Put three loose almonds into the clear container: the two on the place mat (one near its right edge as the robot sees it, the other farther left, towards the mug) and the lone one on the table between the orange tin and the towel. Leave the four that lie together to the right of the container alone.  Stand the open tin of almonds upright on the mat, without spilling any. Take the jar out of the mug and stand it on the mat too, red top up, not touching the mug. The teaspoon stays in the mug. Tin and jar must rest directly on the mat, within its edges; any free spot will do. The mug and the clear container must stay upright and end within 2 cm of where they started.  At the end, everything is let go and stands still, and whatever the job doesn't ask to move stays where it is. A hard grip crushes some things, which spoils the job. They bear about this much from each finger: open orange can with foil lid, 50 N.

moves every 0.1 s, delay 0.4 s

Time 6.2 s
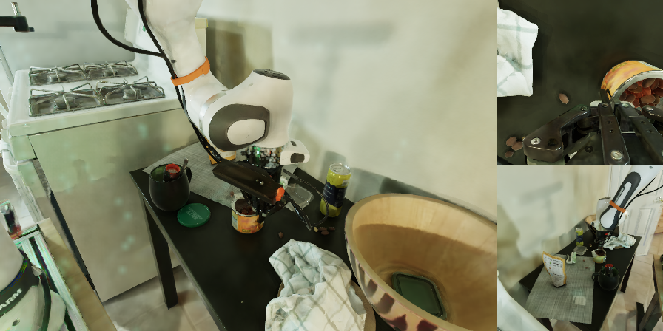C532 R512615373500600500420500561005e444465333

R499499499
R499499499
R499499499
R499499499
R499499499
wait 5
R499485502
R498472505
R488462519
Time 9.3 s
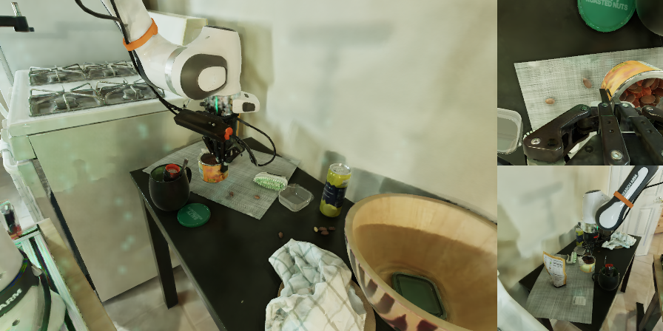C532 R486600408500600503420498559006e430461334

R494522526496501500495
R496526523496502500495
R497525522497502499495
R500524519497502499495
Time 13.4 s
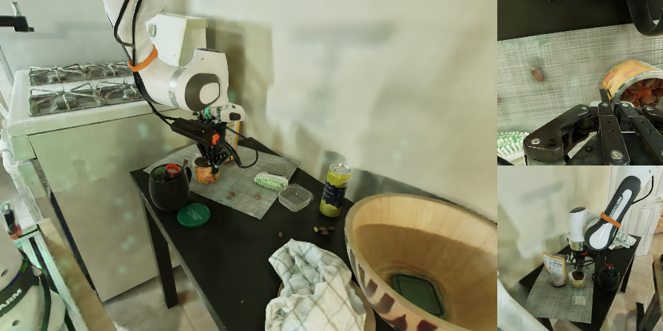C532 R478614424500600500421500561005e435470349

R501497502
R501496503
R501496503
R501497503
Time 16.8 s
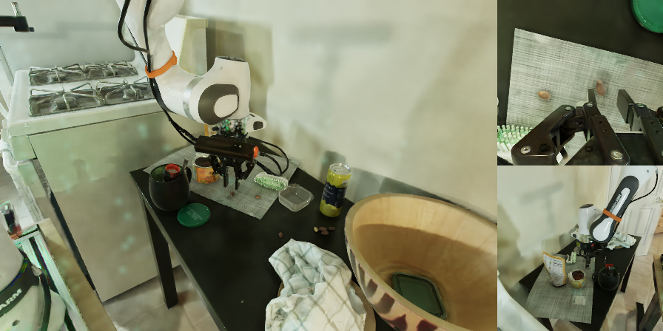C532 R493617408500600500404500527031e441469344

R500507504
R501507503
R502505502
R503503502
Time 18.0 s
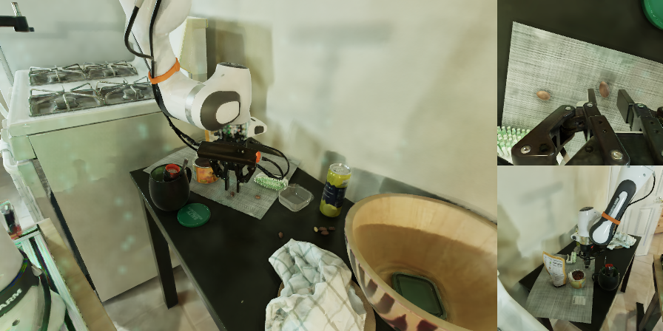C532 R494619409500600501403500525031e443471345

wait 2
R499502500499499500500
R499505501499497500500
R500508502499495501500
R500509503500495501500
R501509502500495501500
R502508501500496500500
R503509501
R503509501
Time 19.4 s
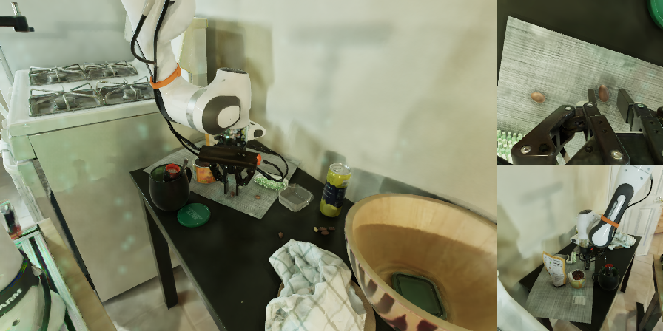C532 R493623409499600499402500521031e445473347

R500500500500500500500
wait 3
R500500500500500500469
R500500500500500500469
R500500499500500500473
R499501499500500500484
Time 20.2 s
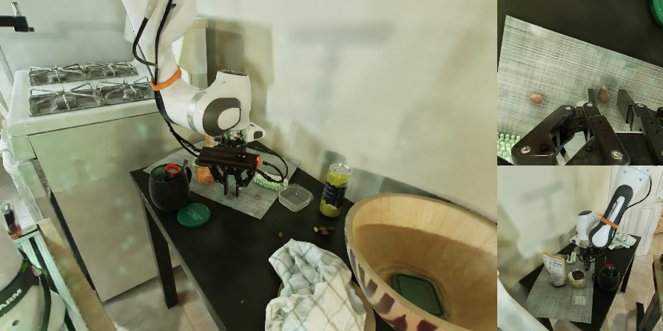C532 R493624409499600499402500521031e445473347

R499501499500500500489
R499501499500500500489
R499501499500500500489
hold
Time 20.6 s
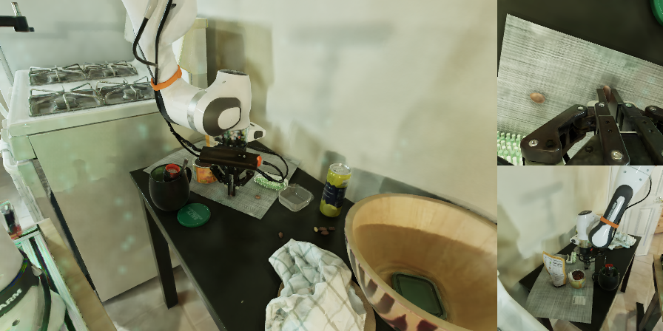C532 R493624409500600499402500521011e445473347

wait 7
R500486499500503500490
R501471499500506500490
R514457497500512499490
R525444497500518498490
R537448496500521497490
R543459496501522497490
R542472496501520497490
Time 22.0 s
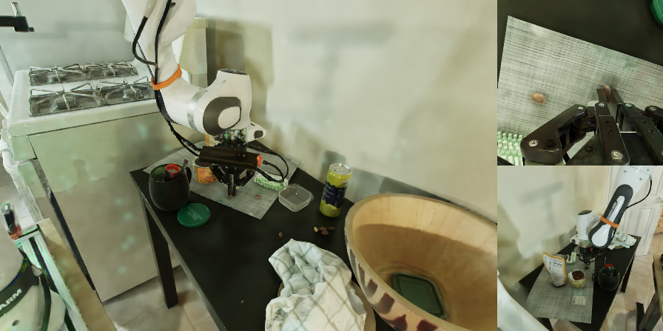C532 R494621409500600499403500524011e444472346

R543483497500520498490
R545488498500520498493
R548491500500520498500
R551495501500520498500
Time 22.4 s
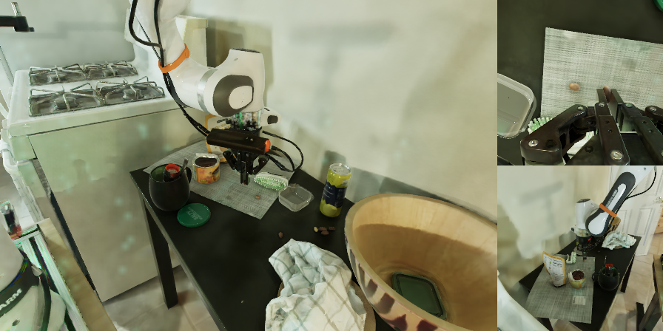C532 R506610407504600499409504542008e442469343

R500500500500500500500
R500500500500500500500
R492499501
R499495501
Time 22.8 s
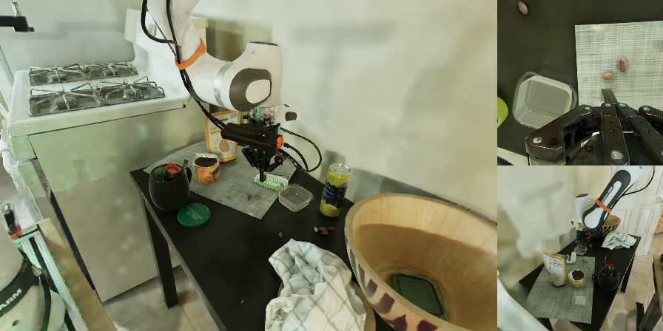C532 R519607404506600498419507558000e444470343

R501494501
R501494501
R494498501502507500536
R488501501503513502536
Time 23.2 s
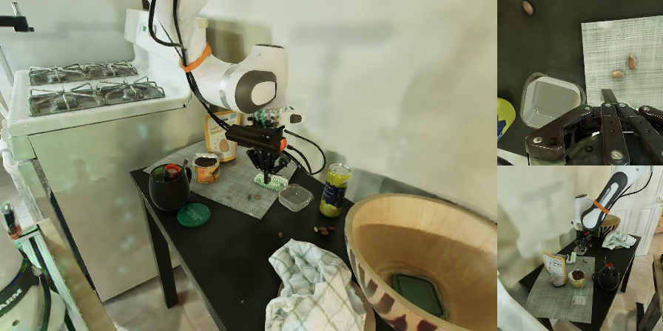C532 R518608404506600497418507557000e445471344

R478508501503515502532
R472513501503514503522
R471515501503512502513
R473513502503511502500
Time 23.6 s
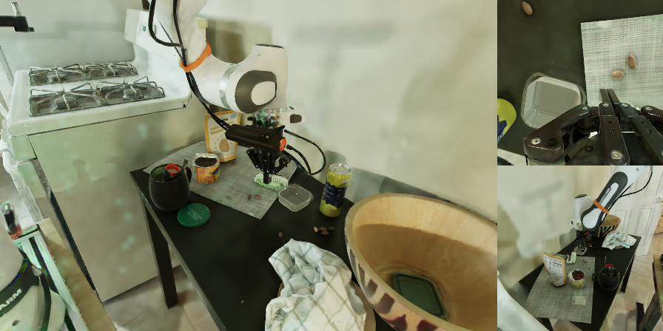C532 R518608404506600497421506561014e445471344

R480508502502508501500
R484507502502507501500
R488507502502507501500
R489508502502507501500
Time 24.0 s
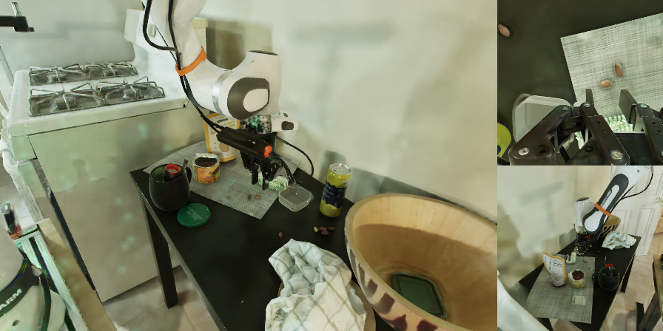C532 R512613404503600498429503570036e445471344

R490509502502507502500
R490510503502507502500
R491511503502506501500
R492511503502506501500
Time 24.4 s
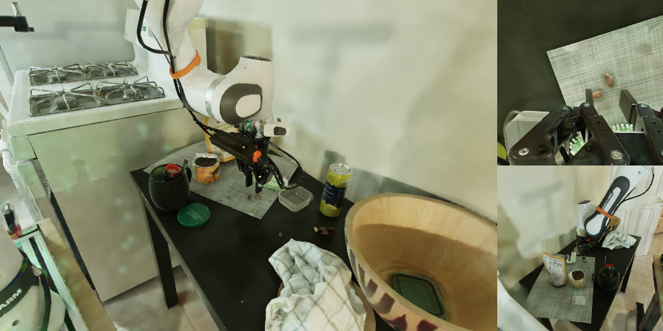C532 R508615404502600499433502574037e444471345

R494510503501504501500
R495507504501503501500
R497505504
R497504505
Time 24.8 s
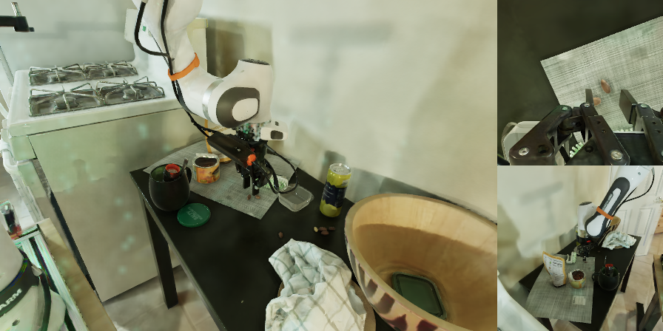C532 R507617404501600500437501577037e444471345

R497504505
R497504505
R498503504
R499503502
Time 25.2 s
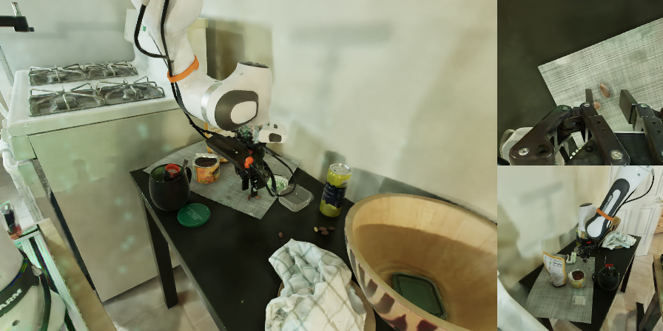C532 R506618403501600500437501578037e444472345

hold
hold
hold
hold
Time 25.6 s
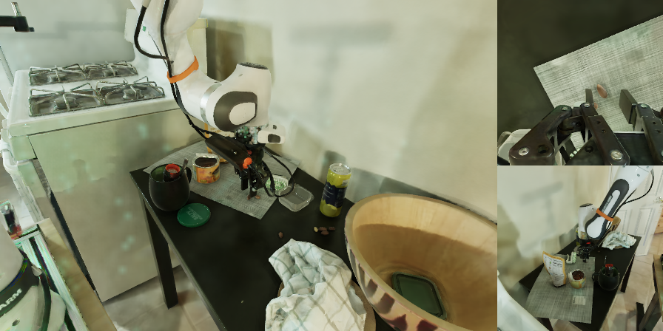C532 R505618404500600501438500579037e444472346

hold
R501503500
R501506500
R500509500
R500510500
R500510500
R501510501
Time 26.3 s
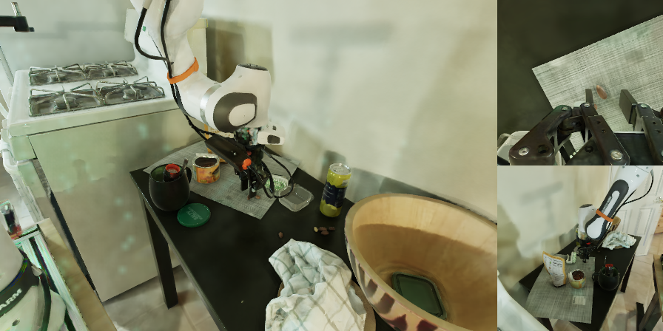C532 R505619404500600501439500579037e445472346

R501509501
R501506502
R502504502
R502502502
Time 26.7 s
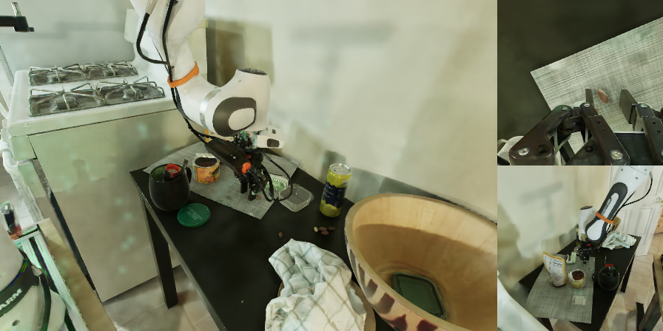C532 R505622404500600501439500579037e446474347

R502501502
R502500502
R502500502
R502500502
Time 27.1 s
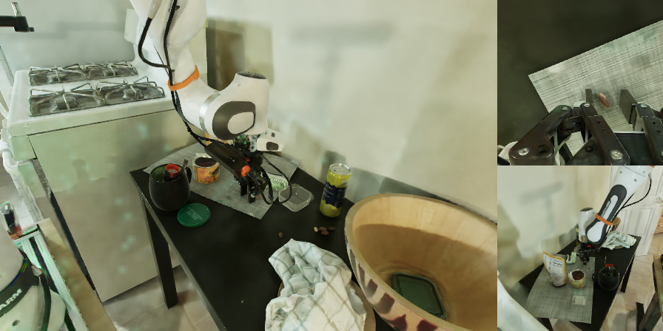C532 R505623404500600501439500579037e446474348

R501501501
hold
hold
hold
hold
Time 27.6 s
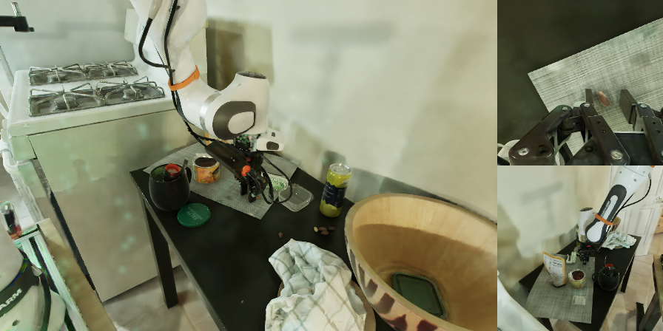C532 R505623404501600501439500579037e446474348

hold
hold
R500499499500500500464
R500499499500500500464
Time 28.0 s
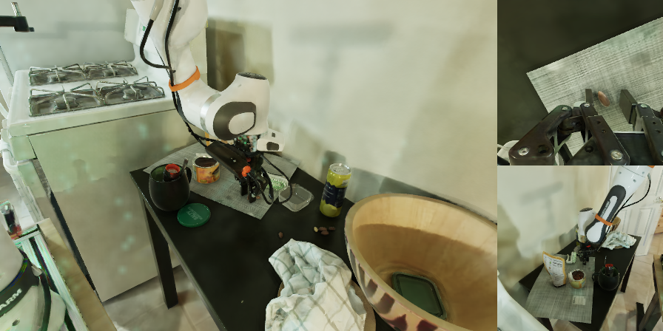C532 R505623404501600501439500579037e446475348

R500499499500500500468
R500499499500500500478
R500499499500500500489
R500499500500500500493
R500499500500500500493
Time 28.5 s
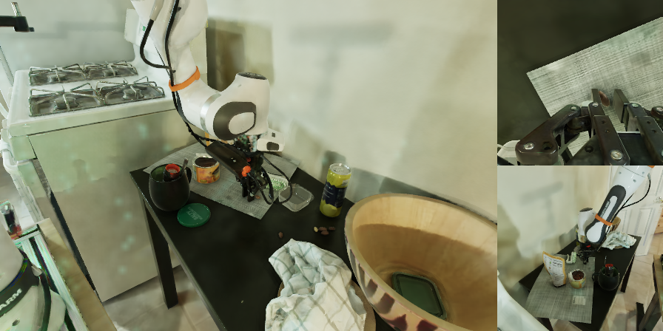C532 R505623404501600501439500579012e446475348

R500499500500500500493
hold
hold
hold
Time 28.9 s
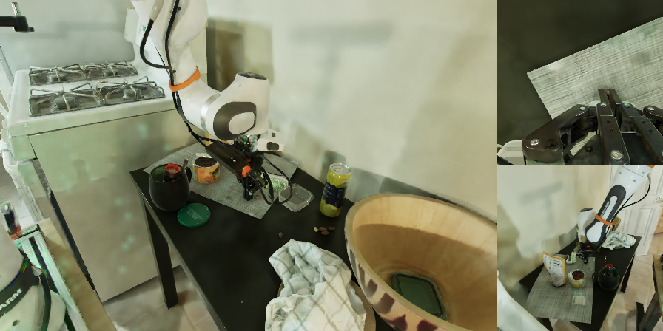C532 R505623405501600501439500579008e446474348

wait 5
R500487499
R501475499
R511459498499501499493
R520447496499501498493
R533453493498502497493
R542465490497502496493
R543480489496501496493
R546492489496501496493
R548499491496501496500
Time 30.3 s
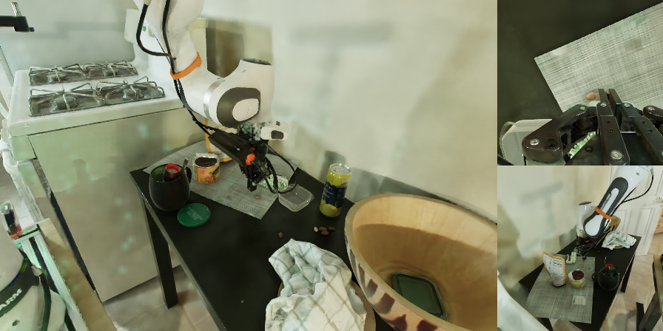C532 R510612406502600502440499580008e444471345

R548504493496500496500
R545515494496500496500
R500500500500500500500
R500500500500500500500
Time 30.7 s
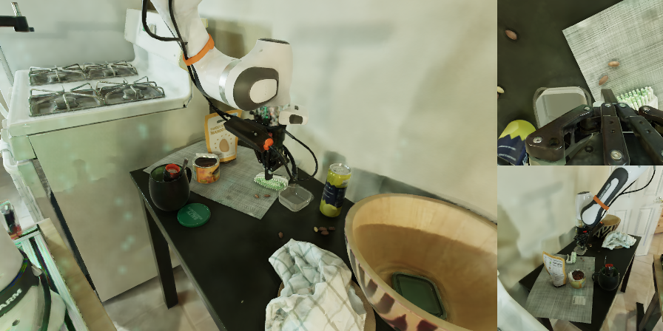C532 R522604404505600502443501582000e445470342

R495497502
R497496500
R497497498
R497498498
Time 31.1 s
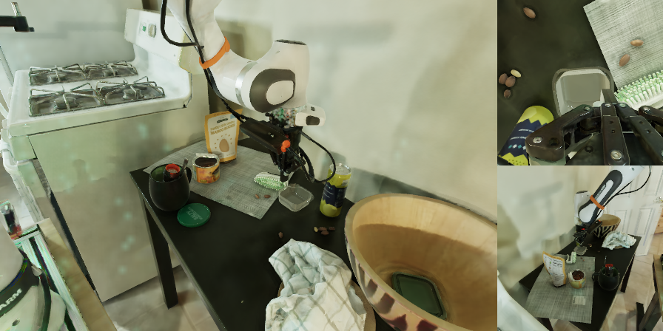C532 R529605403506600502444502583000e448472343

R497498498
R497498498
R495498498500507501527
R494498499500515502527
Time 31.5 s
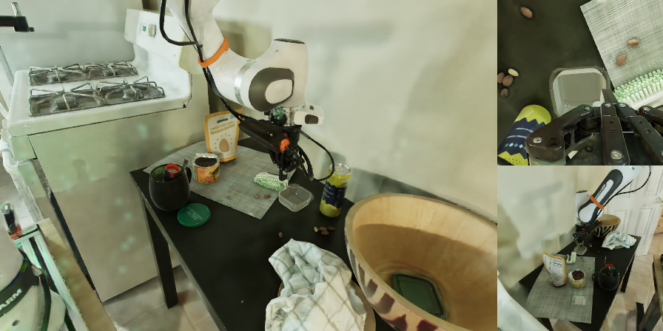C532 R529605403507600502444502583000e448472343

R490499500500521502523
R487499502499524502513
R483499504499525502500
R480500506499526503500
R482500504499526503500
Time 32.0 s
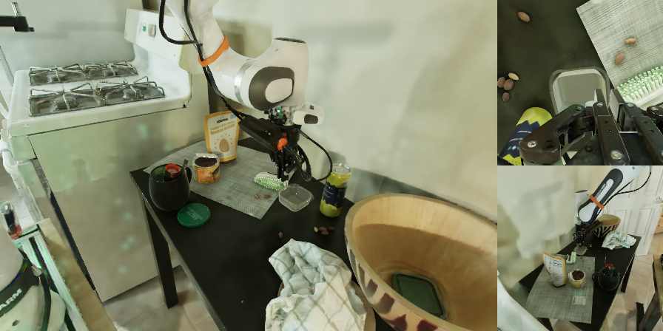C532 R528604403505600502452501588024e447472343

R485501502499526502500
R489502500499526502500
R490504499499527502500
R488514500499522502500
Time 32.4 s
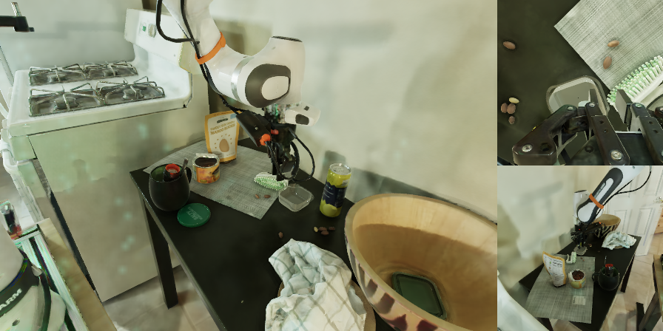C532 R524604406503600501474500597028e446472344

R488523500499516501500
R488529501499511501500
R493528502499508499500
R498527502499505498500
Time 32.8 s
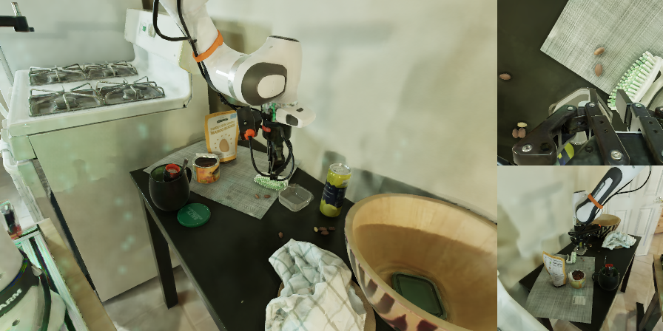C532 R521605406500600501498499600028e445472345

R501525502499504498500
R502522502499503498500
R503520503500503498500
R503519504500503498500
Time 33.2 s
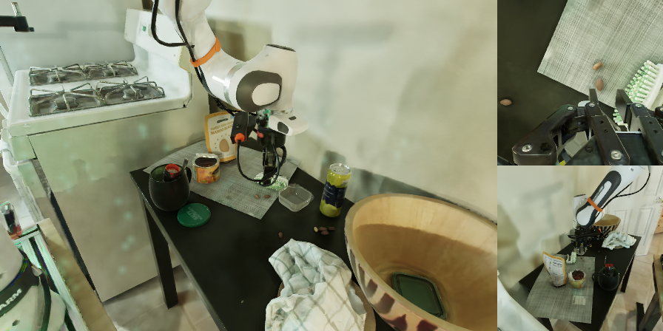C532 R517610406498600500506500600028e445473347

R503518504500502498500
R503518504500502498500
R503517505500502498500
R503515505500502498500
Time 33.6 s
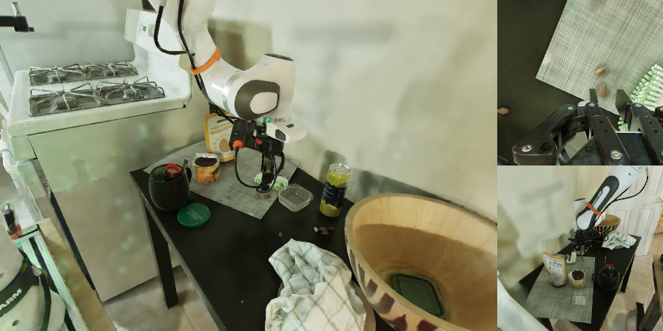C532 R517614406498600500507500600028e446475349

R503512506
R504510506
R504508507
R504508507
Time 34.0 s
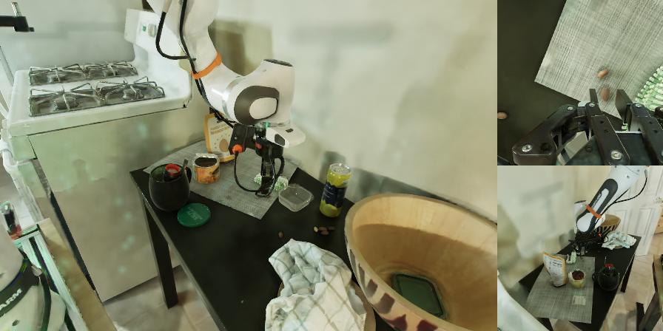C532 R517617405498600500508501600028e447476350

R504508507
R503507506
R503506504
R503503502
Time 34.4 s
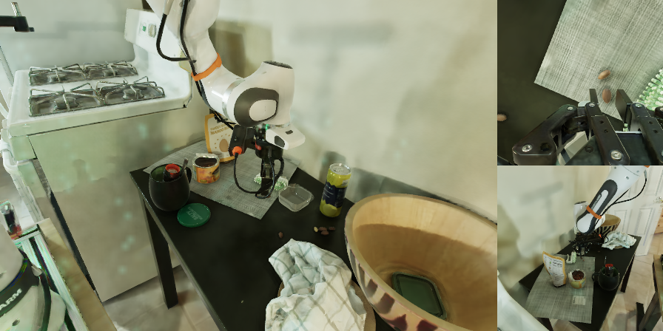C532 R517617405498600500508500600028e447477350

R503501500
R503499498
R502498498
R500498498
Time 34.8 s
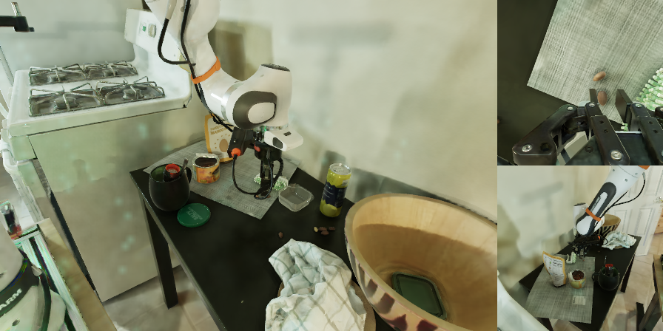C532 R517620407499600500509500600028e447478351

R499499499
R498499499
R498499499
R498499499
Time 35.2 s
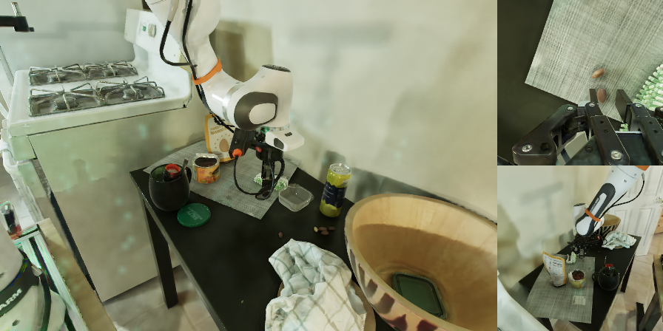C532 R518620407500600500510500600028e448478352

R498499499
R498499499
R499499498
R499499498
R499499498
R498499499
R498499499
R498499499
R499502498
R499505498
R500508498
R500510498
R501512499
R502513499
R502514500
R503513501
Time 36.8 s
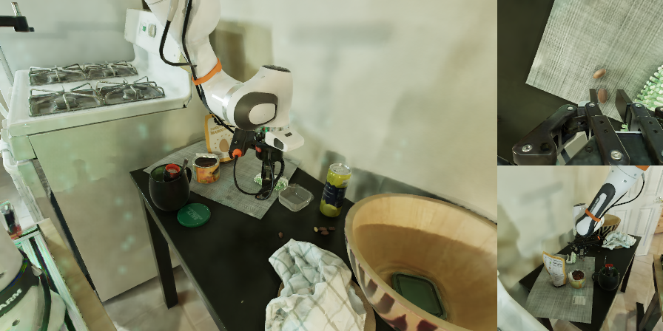C532 R518620407500600500510500600028e448478352

R504513502
R505510503
R506508504
R506507505
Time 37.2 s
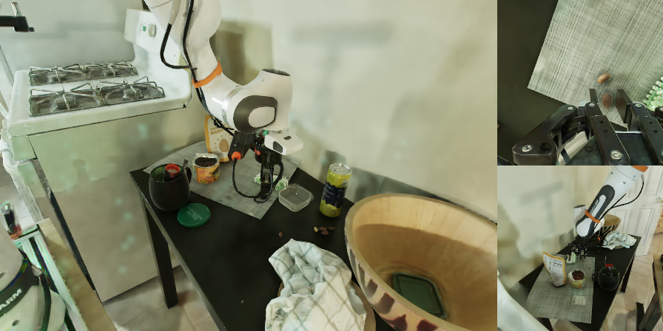C532 R517622406498600499510502599028e448479353

R506506505
R506506505
R506506505
R505506504
